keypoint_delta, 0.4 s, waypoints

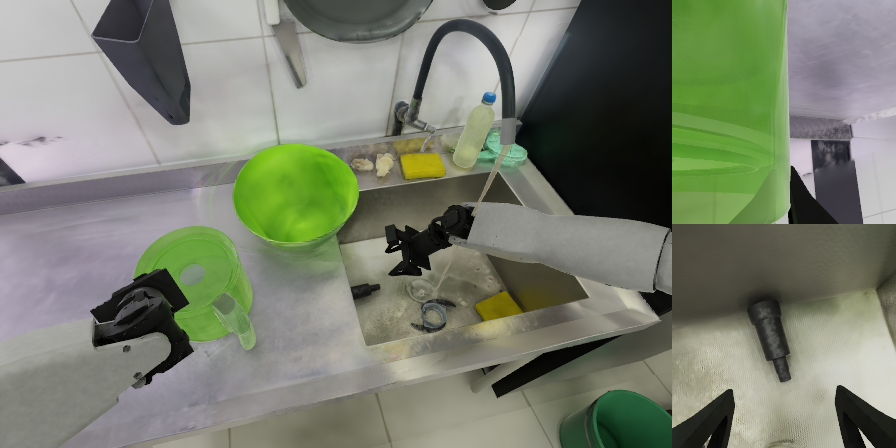R 151 730 447, -61 79 2, -2 -4 100, 62. L -314 499 244, -54 63 56, -74 -4 -67, 7. Base. Head -12 52. Camera 652, 1 79 61, 100 -1 0

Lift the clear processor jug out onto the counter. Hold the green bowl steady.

R498511525514502476492503483 L502506496506505503496505494 B500500500
